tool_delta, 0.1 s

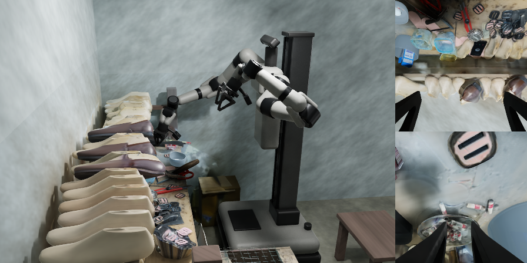R -222 794 1978, -29 95 8, -25 0 -97, 26. L 91 452 1574, -57 82 -2, 7 2 -100, 89. Camera 859, 0 34 94, 100 0 0

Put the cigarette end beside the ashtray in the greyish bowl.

R495476518500505499501
